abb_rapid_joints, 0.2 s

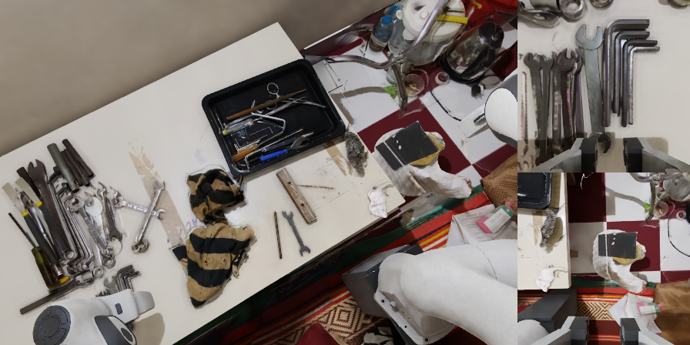R joints -22 -40 -27 -158 -20 119 15, 219 -573 297, -1 1 -100, -6 -100 0, 23. L joints -10 2 8 -174 -20 173 69, 281 335 65, -4 -4 -100, -10 -99 4, 19. Camera 170 18 1015, 26 -15 -95, -50 -87 0
T_ROB_R: MoveAbsJ [-21.8,-39.5,-26.8,-158.0,-19.6,119.3,15.3], vmax, fine, tool0;
T_ROB_R: g_MoveTo 22.9;
T_ROB_L: MoveAbsJ [-9.5,2.1,7.8,-173.6,-20.4,173.1,69.4], vmax, fine, tool0;
T_ROB_L: g_MoveTo 18.8;

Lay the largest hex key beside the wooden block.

T_ROB_L: MoveAbsJ [-1.3,9.8,-7.7,-169.7,-52.3,178.8,94.2], vmax, fine, tool0;
T_ROB_L: g_MoveTo 20.9;
